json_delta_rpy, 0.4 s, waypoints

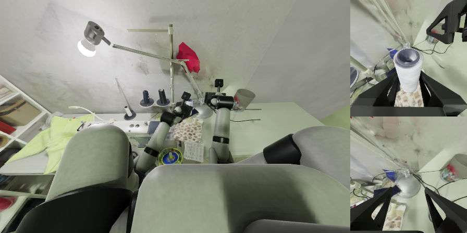R 624 -187 309, 88 -7 -47, -8 -100 -1, 75. L 573 -30 263, 74 -56 -37, -60 -80 0, 45. Base. Camera 64 62 695, 70 0 -72, 0 -100 0

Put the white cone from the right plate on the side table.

{"right": {"position": {"x": -19.8, "y": -110.6, "z": -9.9}, "rotation": {"roll": -0.3, "pitch": -0.9, "yaw": -7.4}, "grip": 0.84}, "left": {"position": {"x": -30.5, "y": -144.1, "z": -57.2}, "rotation": {"roll": 0.0, "pitch": 0.3, "yaw": -7.5}, "grip": 0.00}, "base": {"forward": 0.0, "left": -0.1, "turn_left": 0.0}}
